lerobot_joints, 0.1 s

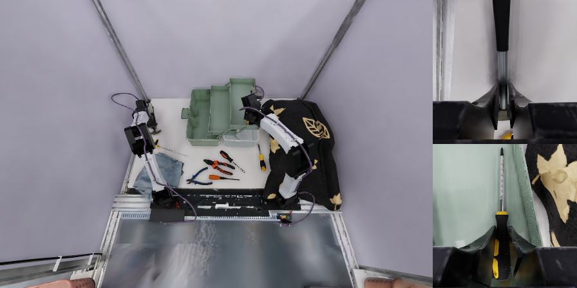R joints 27 104 95 -38 30 27, 448 -148 214, 76 -16 -63, -20 -98 1, 21. L joints 20 135 108 -34 2 5, 506 487 20, 46 12 -88, 26 -97 0, 12. Camera -177 29 982, 49 2 -87, 1 -100 -2
{"right_j1.pos": 27.4, "right_j2.pos": 104.0, "right_j3.pos": 94.8, "right_j4.pos": -38.1, "right_j5.pos": 30.1, "right_j6.pos": 27.2, "right_grip.pos": 24, "left_j1.pos": 20.4, "left_j2.pos": 135.1, "left_j3.pos": 107.7, "left_j4.pos": -34.3, "left_j5.pos": 2.2, "left_j6.pos": 5.0, "left_grip.pos": 14}

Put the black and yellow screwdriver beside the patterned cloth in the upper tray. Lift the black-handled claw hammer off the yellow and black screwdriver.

{"right_j1.pos": 27.4, "right_j2.pos": 104.0, "right_j3.pos": 95.0, "right_j4.pos": -38.3, "right_j5.pos": 29.8, "right_j6.pos": 27.6, "right_grip.pos": 47, "left_j1.pos": 20.4, "left_j2.pos": 134.8, "left_j3.pos": 108.3, "left_j4.pos": -34.9, "left_j5.pos": 2.3, "left_j6.pos": 5.0, "left_grip.pos": 35}
